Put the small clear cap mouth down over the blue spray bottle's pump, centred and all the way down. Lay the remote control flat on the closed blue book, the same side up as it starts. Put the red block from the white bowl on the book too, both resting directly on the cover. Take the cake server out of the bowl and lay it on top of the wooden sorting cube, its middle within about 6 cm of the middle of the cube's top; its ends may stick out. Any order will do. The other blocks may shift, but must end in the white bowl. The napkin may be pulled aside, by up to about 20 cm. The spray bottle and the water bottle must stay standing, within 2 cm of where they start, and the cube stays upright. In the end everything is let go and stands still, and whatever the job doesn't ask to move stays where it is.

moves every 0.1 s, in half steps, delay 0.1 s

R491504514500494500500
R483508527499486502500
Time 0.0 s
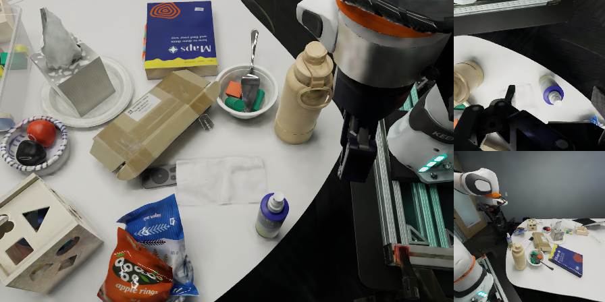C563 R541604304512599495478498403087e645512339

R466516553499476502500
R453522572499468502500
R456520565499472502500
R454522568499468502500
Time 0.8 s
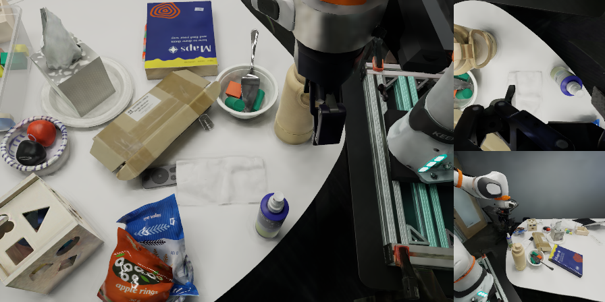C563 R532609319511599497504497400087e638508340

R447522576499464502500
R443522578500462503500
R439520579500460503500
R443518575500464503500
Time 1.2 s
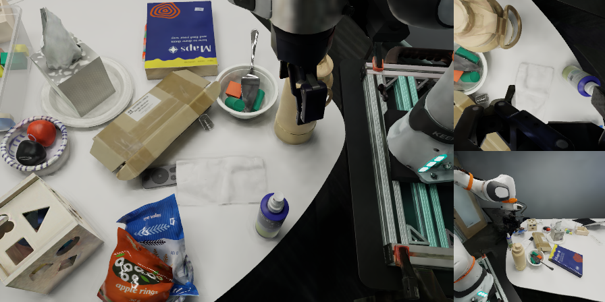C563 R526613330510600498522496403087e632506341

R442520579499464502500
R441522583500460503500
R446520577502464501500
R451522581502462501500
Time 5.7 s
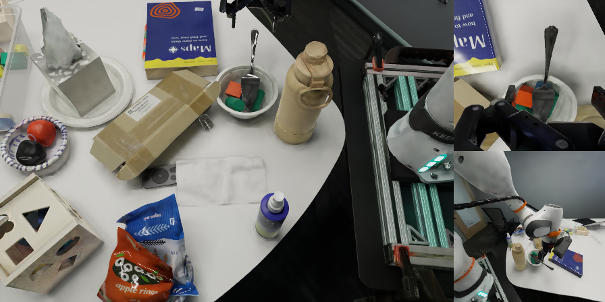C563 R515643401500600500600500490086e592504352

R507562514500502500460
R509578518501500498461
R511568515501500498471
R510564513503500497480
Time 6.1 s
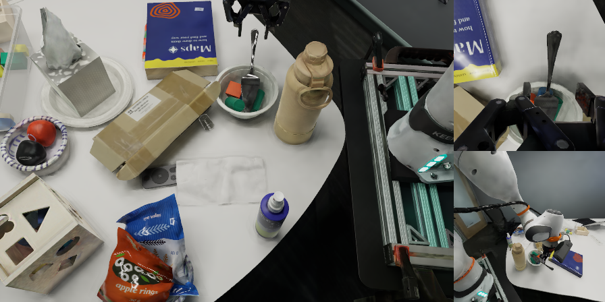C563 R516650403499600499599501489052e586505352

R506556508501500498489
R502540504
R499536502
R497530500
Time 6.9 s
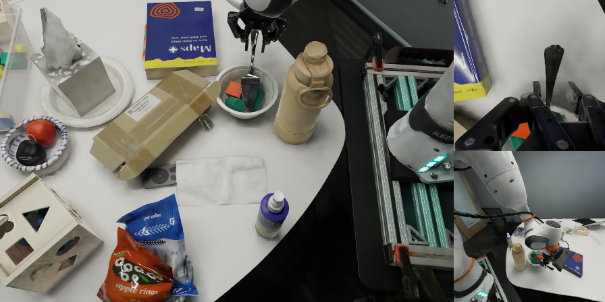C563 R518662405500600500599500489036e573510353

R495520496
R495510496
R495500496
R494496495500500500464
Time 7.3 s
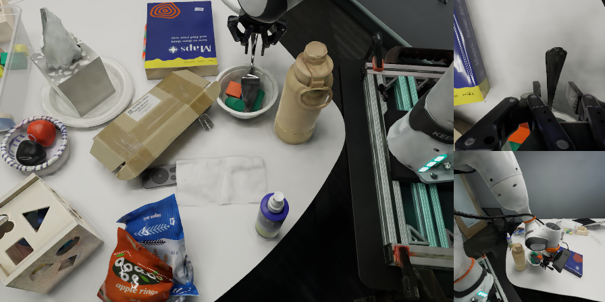C563 R518665405500600500599500489036e570511354

R494494495499500502464
R495496493499500502467
R495496493500500500476
R495496493498500499485
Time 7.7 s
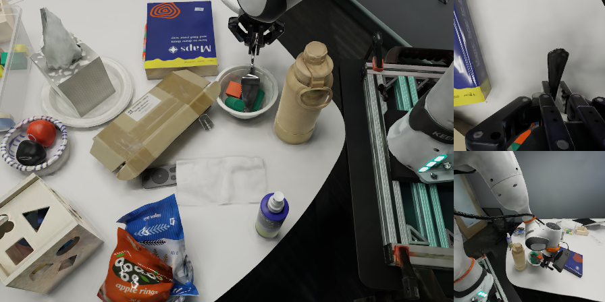C563 R517665405500600501599500489013e570511354

R496496492498500499489
R496496492498500499489
R498496493498500499489
R499498494
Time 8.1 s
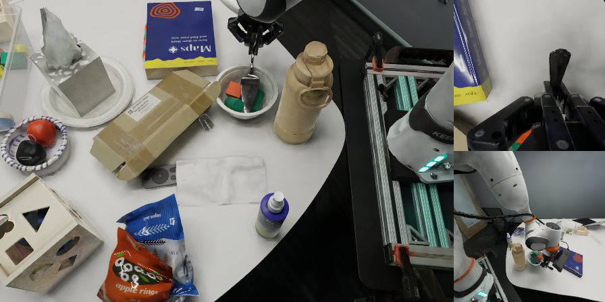C563 R517665405500600501599500489011e570511354

R503498497
R503498497
R503498497
R503498497
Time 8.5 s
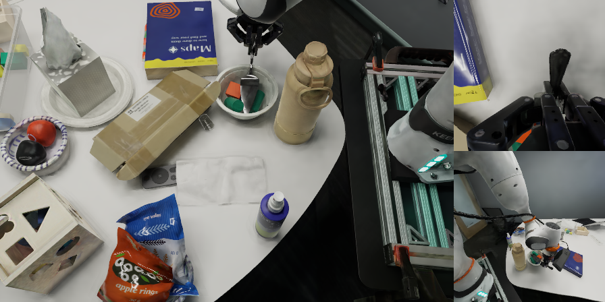C563 R517665405500600501599500489011e570511354

R503498497
R503498497
R501496498
hold
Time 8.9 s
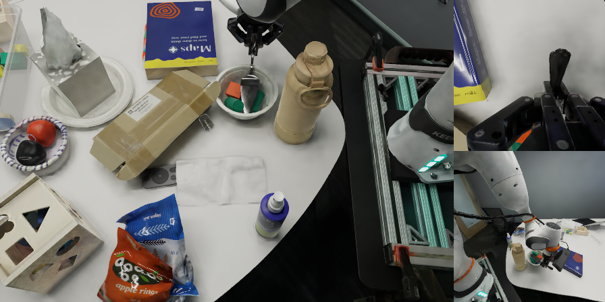C563 R517665405501600500599499489011e570511354

hold
hold
hold
hold
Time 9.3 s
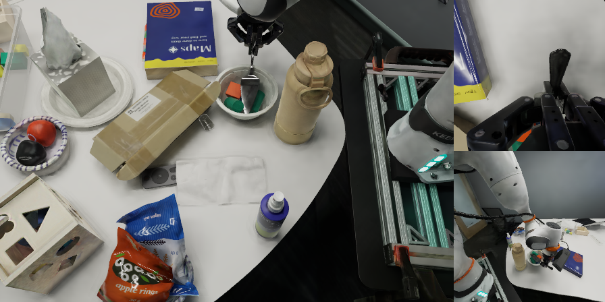C563 R517664404501600500599499489011e571511354

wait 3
R502490507
R503480515
R505464519
R504452524
R501424521
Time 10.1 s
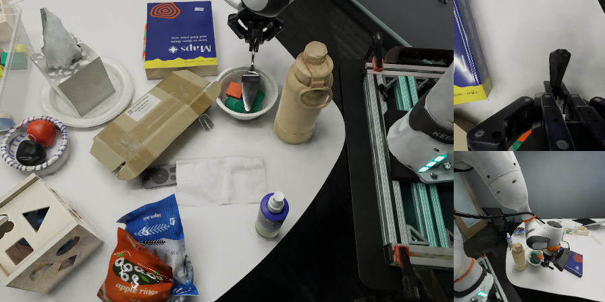C563 R517662406501600500599499489011e573510354

R499404520
R476396491497506503490
R455398460496510505490
R439428433495512506490
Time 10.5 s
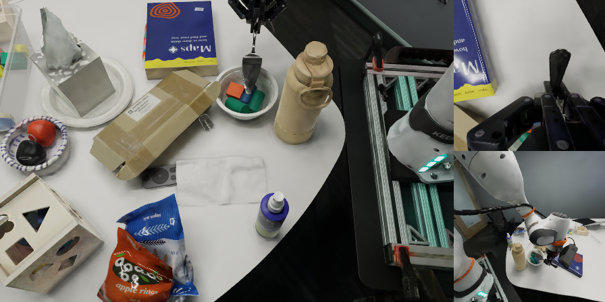C563 R517649409501600500599499488011e583506353

R432458420495512503490
R431484417496512502490
R446498440497510500490
R445502441497510500490
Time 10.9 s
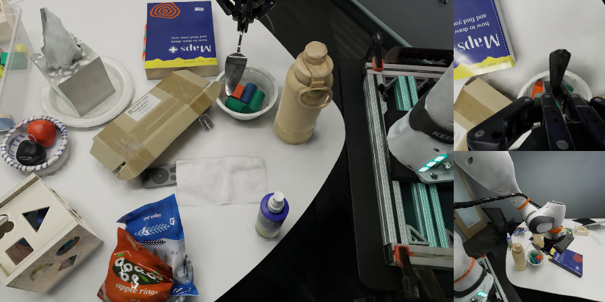C563 R508641399498600498598501482011e590504351

R439502439494512501490
R430500428494514501490
R441504443494510501490
R438506440494510501490
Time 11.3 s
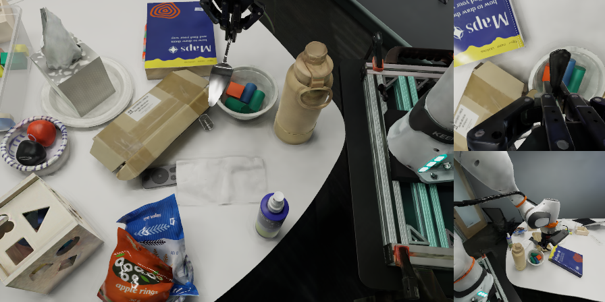C563 R501639390497600497597502476011e589504350

R435508438494512501490
R427508429494514501490
R438510443496510499490
R436510439496512499490
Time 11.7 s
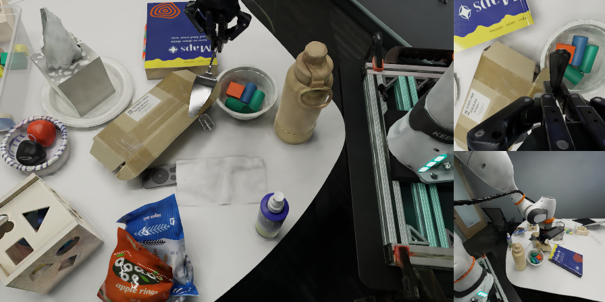C563 R494638381496600495596503471011e586504348

R433510436494512501490
R425508427494514501490
R438510440494510501490
R435512438496512499490
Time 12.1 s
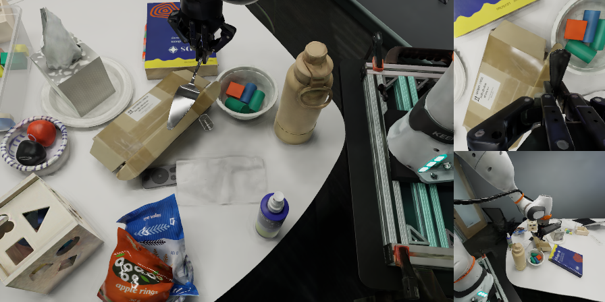C563 R486637373495600494594503466011e583505346

R433512434493512499490
R425510424493514499490
R438512437496510499490
R436514436496510499490
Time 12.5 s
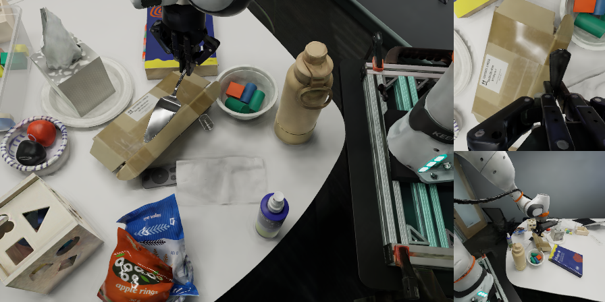C563 R479636364494599492592503461011e579506344

R433514434494512501490
R425512424494514501490
R438514437494512501490
R436514433494512501490
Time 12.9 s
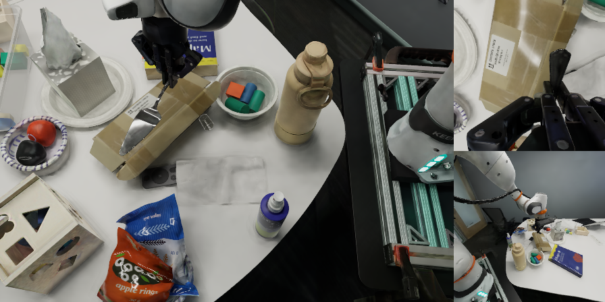C563 R471635355492599491590503456011e576507342

R433514431493512499490
R425512422493514499490
R437514435494510498490
R436516431494510501490
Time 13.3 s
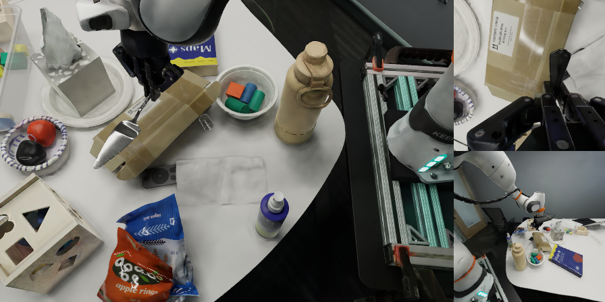C563 R464633347491599489587503451011e572509340

R431516427494512501490
R425516419494514501490
R437516432494510501490
R436518431493510499490
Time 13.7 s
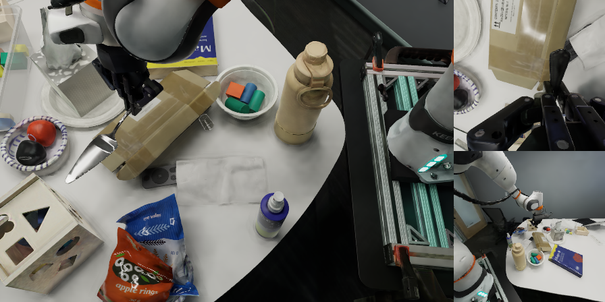C563 R456632338489599489584503446011e567511338

R432518428493512499490
R425516419493514499490
R437518429494510501490
R435518425494510501490
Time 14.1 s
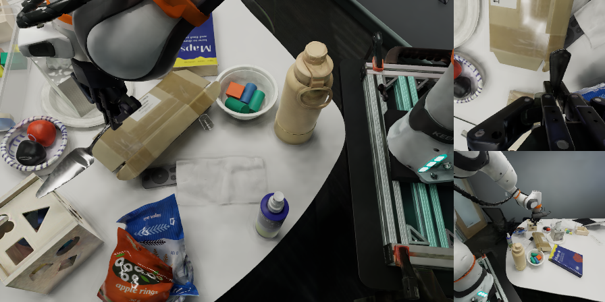C563 R449631330488598487581502441011e563514335

R432518422493512499490
R426516414493512499490
R438518430493510499490
R437522426494510501490
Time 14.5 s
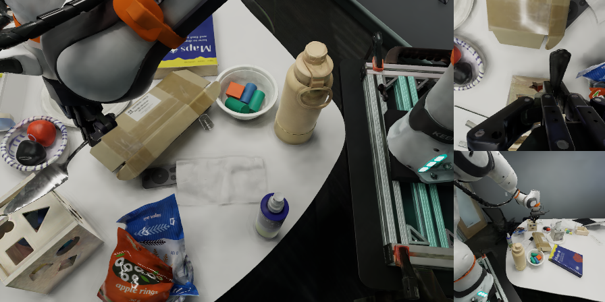C563 R441630321486598486577502437011e559517333

R432524422494510501490
R432524420494510501490
R435538422494508498490
R438554427496508499490
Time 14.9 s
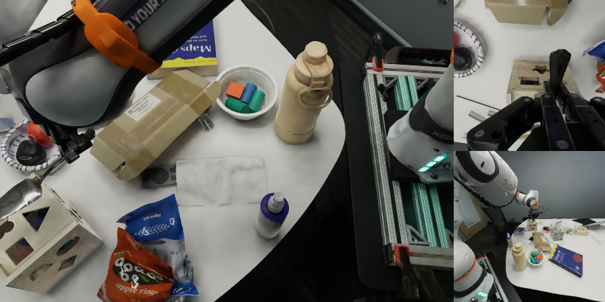C563 R434630313484598485574502433011e554521330

R452554445496506499490
R460564454
R465566461
R468564463
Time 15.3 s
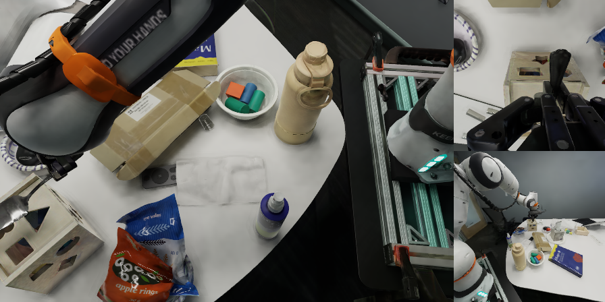C563 R429634307485598485572501431011e549526327

R473552467
R473550470
R476546472
R476546472
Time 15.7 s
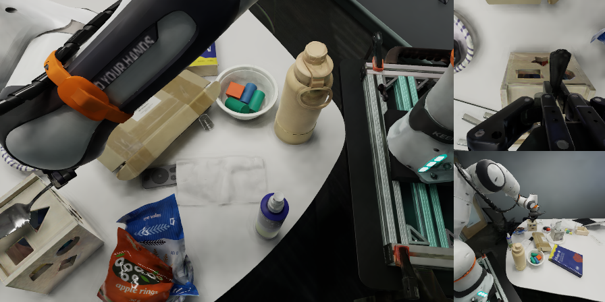C563 R428639306486598485572500431011e546529326

R478542474
R479542475
R479544475
R481544476
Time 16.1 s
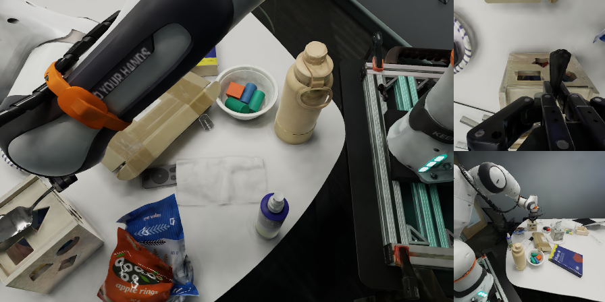C563 R427641306486598485572500431011e545530326

R481544476
R480538478
R481534479
R481528479
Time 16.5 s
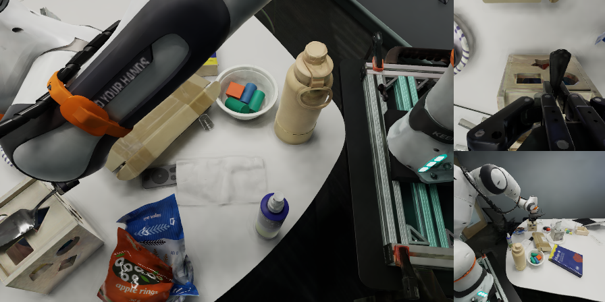C563 R427644305486598485572500431011e544531326

R481526479
R481526479
R482526477
R486526483
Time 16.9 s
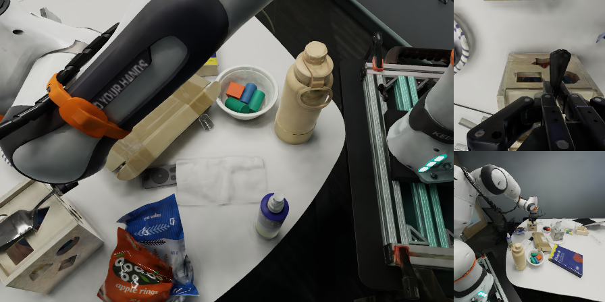C563 R426644305486598485572500430011e544532325

R489520488
R492510494
R497500497
R501496498
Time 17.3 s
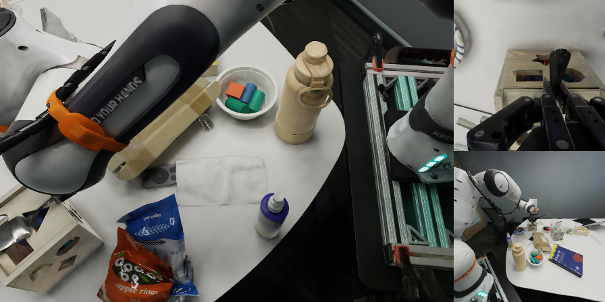C563 R425648303484597484571500430011e542534325

R503496500
R504496501
R505496504
R505498504
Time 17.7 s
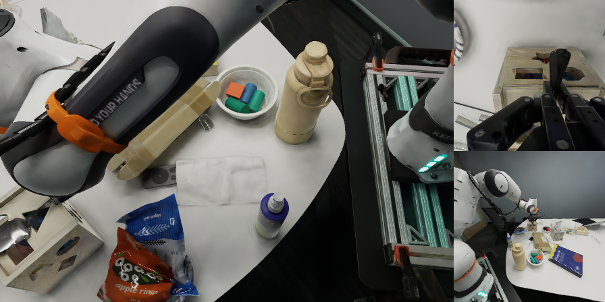C563 R424648302484597484572500430011e542535324

R505498504
R505498504
R504498501
R504498501
R506498499
R506498499
R504498501501500498540
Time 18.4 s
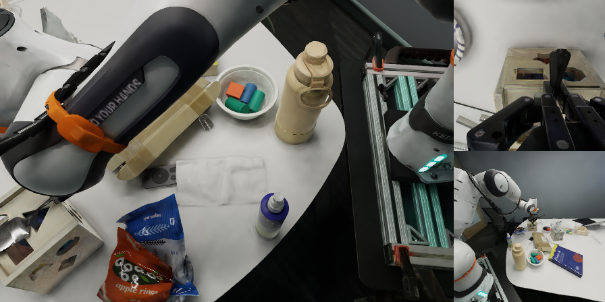C563 R424648303484597484572500430011e542535324

R504498501501500498540
R504496501500500497540
R504498501500500497540
R506478502500500497533
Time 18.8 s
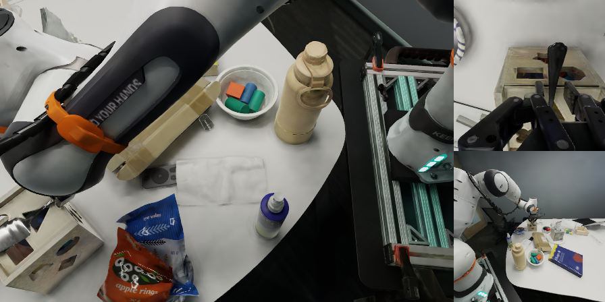C563 R424647302484597484572501431034e542534324

R506460502500500497523
R525446508502504494515
R545442512506508490506
R570470519510516485500
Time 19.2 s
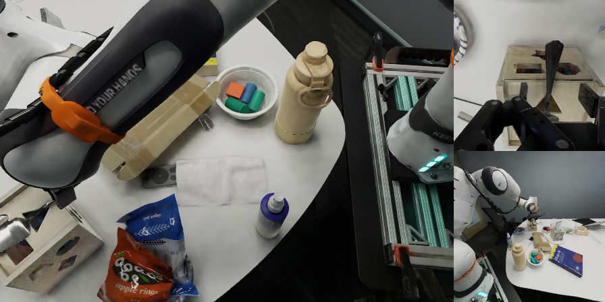C563 R425642303485597483572499430062e544532325

R589500525513520482500
R599526528515522479500
R576528524511516483500
R576530524511516483500
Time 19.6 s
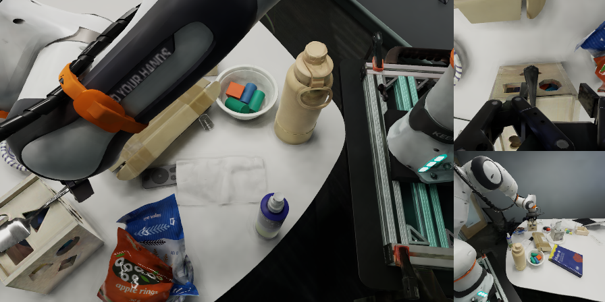C563 R436641305492599488566496425062e549527324

R579530527513518482500
R589532530515522482500
R570522522513518485500
R573522522513518485500
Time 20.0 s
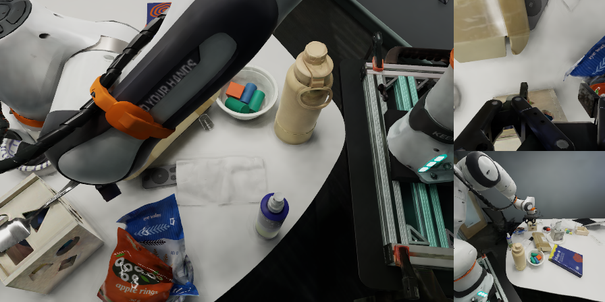C563 R447646308500600493559494420062e551525324

R576524524513518485500
R588528529515520482500
R569522524513516485500
R572522523513516485500
